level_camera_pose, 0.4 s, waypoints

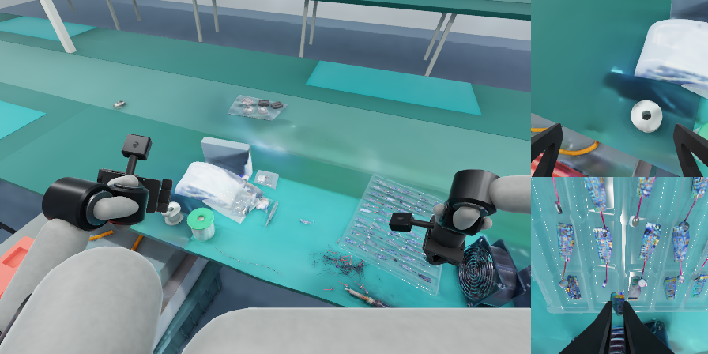R 393 566 289, 14 99 -7, 53 -2 84, 9. L -267 433 390, -14 66 73, 97 23 -2, 89. Base. Camera 599, 0 71 70, 100 0 0
R598642322514599493553498584009 L433608348486566573597523498089 B500500500

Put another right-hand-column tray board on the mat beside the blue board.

R598642322514599493553498584006 L433608348485566573597523499089
